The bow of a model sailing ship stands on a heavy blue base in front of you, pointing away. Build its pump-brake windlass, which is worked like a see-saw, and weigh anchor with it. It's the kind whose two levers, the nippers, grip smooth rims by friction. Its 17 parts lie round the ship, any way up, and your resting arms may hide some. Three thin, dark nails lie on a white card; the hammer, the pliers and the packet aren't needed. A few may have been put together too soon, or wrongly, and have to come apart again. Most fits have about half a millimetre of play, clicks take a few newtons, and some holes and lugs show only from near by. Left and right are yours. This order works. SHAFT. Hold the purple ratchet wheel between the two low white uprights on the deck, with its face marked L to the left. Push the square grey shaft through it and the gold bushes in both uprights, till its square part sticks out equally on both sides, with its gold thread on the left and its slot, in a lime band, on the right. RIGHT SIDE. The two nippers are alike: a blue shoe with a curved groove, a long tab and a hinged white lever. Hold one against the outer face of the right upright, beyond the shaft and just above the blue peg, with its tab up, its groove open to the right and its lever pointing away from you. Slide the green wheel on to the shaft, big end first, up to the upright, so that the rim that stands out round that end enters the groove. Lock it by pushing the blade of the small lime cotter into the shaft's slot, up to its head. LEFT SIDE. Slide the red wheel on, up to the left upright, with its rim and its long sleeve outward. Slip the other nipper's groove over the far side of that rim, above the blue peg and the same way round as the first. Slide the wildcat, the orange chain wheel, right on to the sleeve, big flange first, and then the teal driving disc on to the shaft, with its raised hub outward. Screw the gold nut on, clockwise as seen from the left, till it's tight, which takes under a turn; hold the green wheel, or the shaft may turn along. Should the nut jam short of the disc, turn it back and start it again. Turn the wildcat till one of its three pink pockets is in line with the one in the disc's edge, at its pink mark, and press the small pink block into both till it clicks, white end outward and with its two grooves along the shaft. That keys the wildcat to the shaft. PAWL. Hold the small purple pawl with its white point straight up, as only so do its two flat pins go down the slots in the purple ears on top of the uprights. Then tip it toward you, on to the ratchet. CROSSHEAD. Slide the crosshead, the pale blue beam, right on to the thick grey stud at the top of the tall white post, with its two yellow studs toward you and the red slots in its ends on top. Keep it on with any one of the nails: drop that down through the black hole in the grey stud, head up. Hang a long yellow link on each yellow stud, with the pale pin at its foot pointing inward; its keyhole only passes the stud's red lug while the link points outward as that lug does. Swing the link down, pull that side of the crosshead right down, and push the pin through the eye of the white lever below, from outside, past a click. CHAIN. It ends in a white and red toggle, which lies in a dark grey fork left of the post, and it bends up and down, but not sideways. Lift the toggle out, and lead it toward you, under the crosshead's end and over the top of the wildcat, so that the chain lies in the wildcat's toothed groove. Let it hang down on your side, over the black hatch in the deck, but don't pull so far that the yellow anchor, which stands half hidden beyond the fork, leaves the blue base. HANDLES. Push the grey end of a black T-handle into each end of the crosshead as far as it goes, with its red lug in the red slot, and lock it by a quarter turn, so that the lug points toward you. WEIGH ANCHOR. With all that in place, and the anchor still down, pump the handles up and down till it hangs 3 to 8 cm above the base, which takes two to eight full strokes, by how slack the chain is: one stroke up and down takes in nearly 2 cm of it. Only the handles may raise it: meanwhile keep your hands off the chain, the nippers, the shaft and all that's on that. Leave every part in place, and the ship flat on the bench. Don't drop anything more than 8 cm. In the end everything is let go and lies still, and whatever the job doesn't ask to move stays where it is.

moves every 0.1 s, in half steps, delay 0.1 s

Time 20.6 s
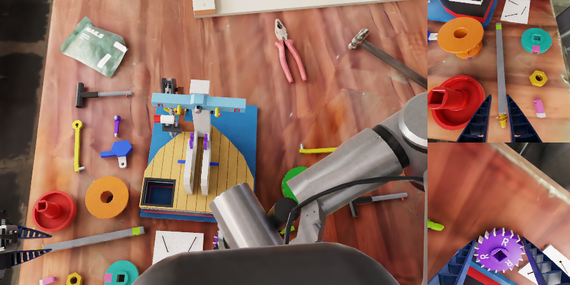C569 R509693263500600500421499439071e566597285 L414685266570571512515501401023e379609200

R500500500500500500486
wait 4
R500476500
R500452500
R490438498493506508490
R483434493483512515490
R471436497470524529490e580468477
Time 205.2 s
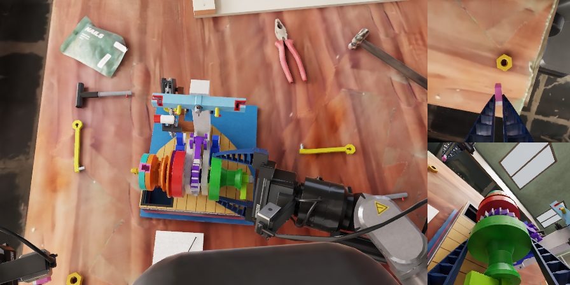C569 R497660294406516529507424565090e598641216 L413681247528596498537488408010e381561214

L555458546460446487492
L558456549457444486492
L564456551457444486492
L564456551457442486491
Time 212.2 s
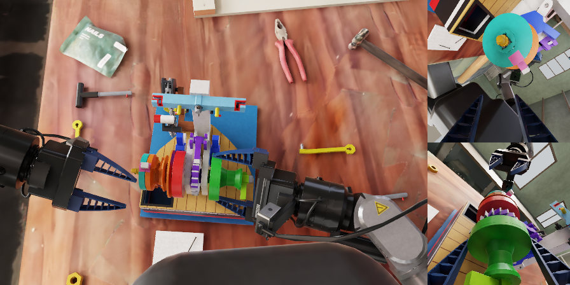C569 R497660294406516529507424565090e598641216 L462646281589539477544438565050e383589243

L475536455561544505500
L473536455561548505500
L470536459558550504500
L468536463556552501500
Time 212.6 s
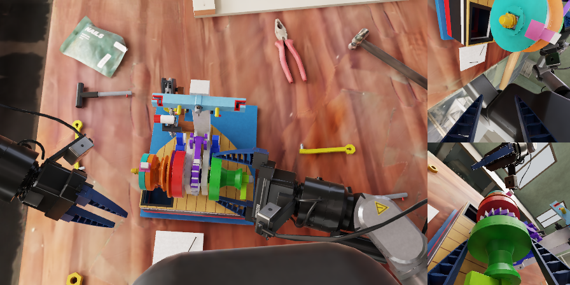C569 R497660294406516529507424565090e598641216 L456655271578555469560421513050e381588240

L466536464554554500500
L464536464552554501500
L463534467550556501500
L461534468548558502500
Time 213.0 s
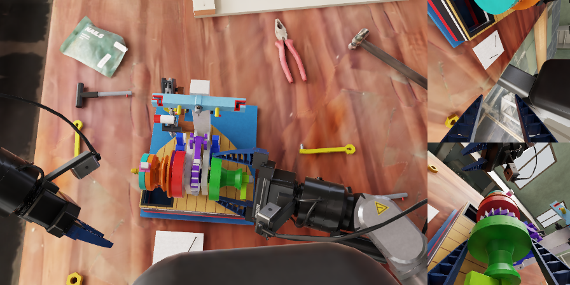C569 R497660294406516529507424565090e598641216 L448664262562570465552430451050e380585237

L461532473547562499500
L460532473545562500500
L459532476543562501500
L459532476542564499500
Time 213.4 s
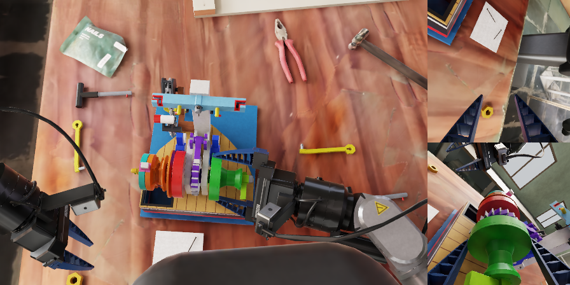C569 R497660294406516529507424565090e598641216 L440670257547581465524450416050e379583234

L460530478539564498500
L460530478537564502500
L465528480534558501500e493492468
L469526480529552499500e494490467
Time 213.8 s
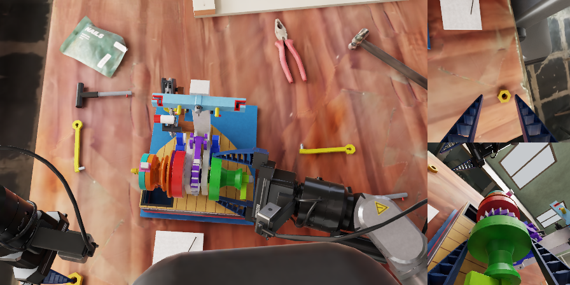C569 R497660294406516529507424565090e598641216 L431677253532590472479478405050e378580229

L471522483525544501500
L475518486522540500500
L480516488518534500500
L483514488514528502500
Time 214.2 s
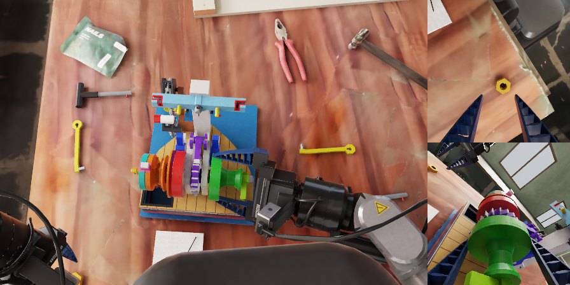C569 R497660294406516529507424565090e598641216 L425682251524595480449495414050e377577223

L492506493507516501500
L498500496
hold
hold
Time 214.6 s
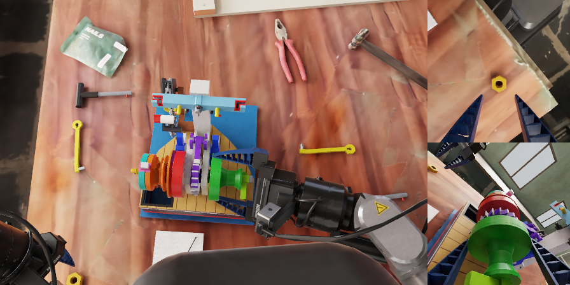C569 R497660294406516529507424565090e598641216 L424683250522596482441499419050e377576222

L503512496
L505524493499498498500
L505518493
L504516495
L505520497
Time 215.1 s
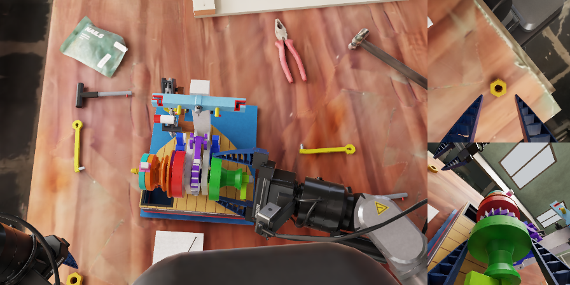C569 R497660294406516529507424565090e598641216 L425686249523596482441499419050e377578222

L504516495
L503512496
L504512498
L504512498
